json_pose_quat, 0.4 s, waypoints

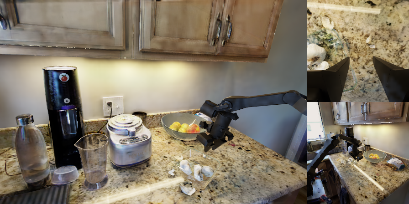R 487 208 81, 16 10 -98, 13 -99 -8, 46. Camera 20 698 502, 88 -36 -31, -36 -93 5
{"arm": {"position": [0.487, 0.208, 0.081], "rotation": [0.047, -0.993, -0.063, -0.083], "gripper": 0.046}}

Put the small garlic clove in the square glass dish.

{"arm": {"position": [0.514, 0.181, 0.080], "rotation": [0.067, -0.992, 0.032, -0.104]}}
